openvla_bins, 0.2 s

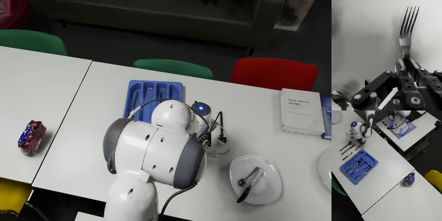R 131 185 1176, 2 56 83, -99 -7 7, 12. Camera 1110, 0 -55 -84

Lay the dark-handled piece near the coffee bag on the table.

128 128 128 128 129 128 1
